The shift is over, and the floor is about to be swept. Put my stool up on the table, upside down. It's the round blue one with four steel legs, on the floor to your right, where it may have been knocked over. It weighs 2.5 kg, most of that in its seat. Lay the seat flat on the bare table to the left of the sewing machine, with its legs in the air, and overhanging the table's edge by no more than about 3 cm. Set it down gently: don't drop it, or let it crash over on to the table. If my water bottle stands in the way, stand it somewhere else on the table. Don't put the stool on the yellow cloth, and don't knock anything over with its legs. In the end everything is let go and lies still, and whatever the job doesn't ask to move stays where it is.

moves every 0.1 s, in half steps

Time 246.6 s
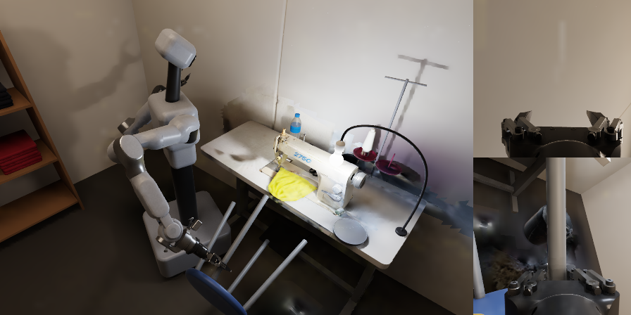C538 R494774413574564482542434439024e393659469 L414685742566435538464428440087e332741631

R494474489498500500490
R494472490498498500490
R495474493
R495474493500498500490
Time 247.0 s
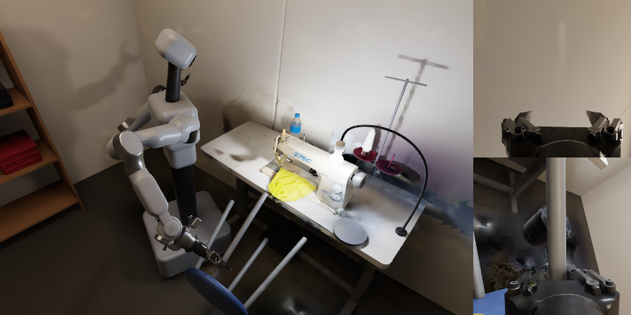C538 R493769412575564483544433440024e393656470 L414685742566435538464428440087e332741631

R494472490
R494472489500498498490e490494510
R493472486e487496512
R495472487500500500490
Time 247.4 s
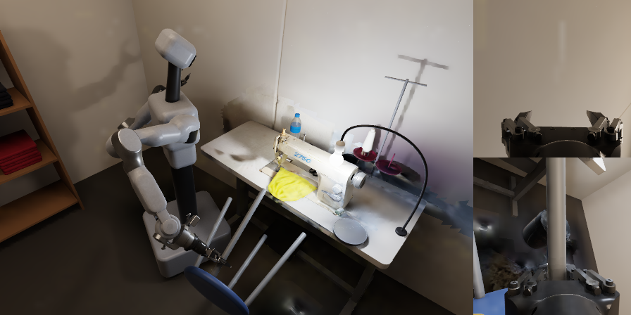C538 R494765412575564485545433440024e392654472 L414685742566435538464428440087e332741631

R495470487500500500490
R494470489498498500490
R495470487
R493472486498500500490e485500511
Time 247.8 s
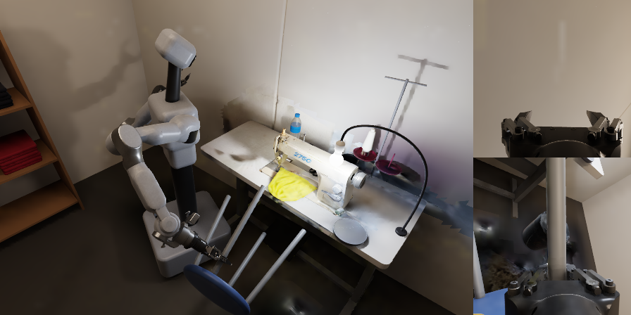C538 R494760411575565486547433442024e392652472 L414685742566435538464428440087e332741631

R492472488e483502513
R496472489500500498490
R498470489500498498490
R498468489
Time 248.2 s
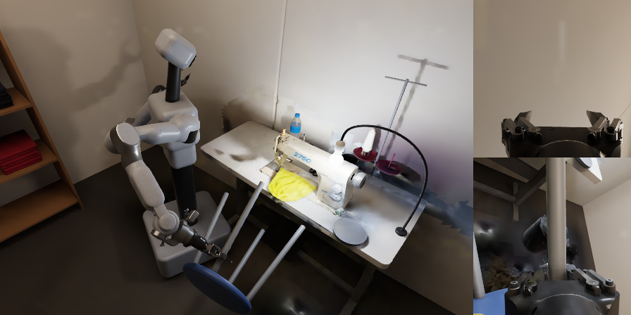C538 R494755412576564489548434443024e390651474 L414685742566435538464428440087e332741631

R495468485498500500490e488500510
R493468484e483504511
R495470485498500498490
R497470487
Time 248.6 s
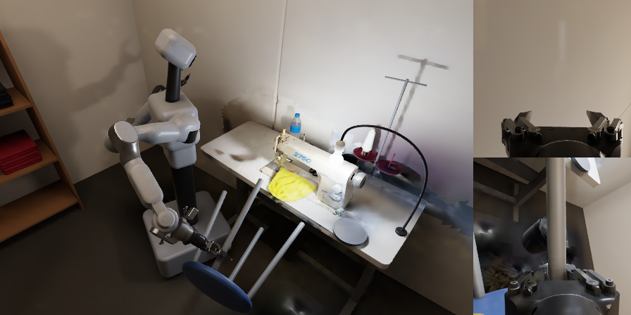C538 R494751411576565490549433444024e389651475 L414685742566435538464428440087e332741631

R496468489500500498490
R496468489
R497470487500500500490e486506509
R495468487498500498490e483510511
